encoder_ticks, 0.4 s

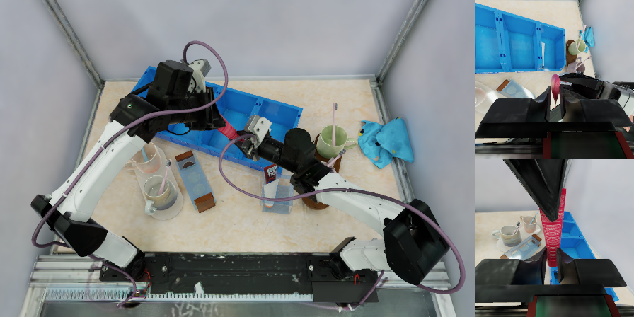R joints 39 74 43 30 -21 -16, 301 1 265, 50 86 -1, 84 -48 25, 21. L joints -35 87 102 -53 7 -28, 308 41 327, 55 -55 -63, -34 -83 43, 18. Camera -159 -26 964, 49 2 -87, 0 -100 -3
2494,2888,2537,2394,1813,1868,21,1648,3042,3204,1447,2130,1735,18

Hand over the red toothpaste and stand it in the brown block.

2494,2889,2541,2394,1809,1866,44,1649,3045,3206,1443,2131,1736,0
